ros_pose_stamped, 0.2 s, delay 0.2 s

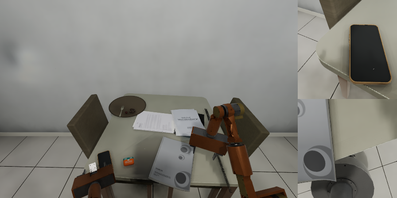R 503 -270 150, 8 -3 -100, -41 -91 0, 83. L 465 261 111, 79 33 -51, 39 -92 0, 84. Base. Head 0 32. Camera 66 3 760, 84 -1 -54, -2 -100 -1
right_pose: {position: {x: 0.5029, y: -0.2701, z: 0.1500}, orientation: {x: 0.976, y: -0.211, z: 0.042, w: 0.008}}
right_gripper: {position: 0.0834}
left_pose: {position: {x: 0.4647, y: 0.2606, z: 0.1109}, orientation: {x: -0.850, y: -0.174, z: -0.487, w: 0.097}}
left_gripper: {position: 0.0836}
base: {forward: 0.0000, left: 0.0000, turn_left: 0.000}
head: {pan: 0.000, tilt: 0.556}

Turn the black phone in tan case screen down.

right_pose: {position: {x: 0.5026, y: -0.2701, z: 0.1500}, orientation: {x: 0.976, y: -0.212, z: 0.042, w: 0.008}}
left_pose: {position: {x: 0.4646, y: 0.2604, z: 0.1108}, orientation: {x: -0.851, y: -0.174, z: -0.487, w: 0.096}}
base: {forward: 0.0205, left: -0.0002, turn_left: 0.000}
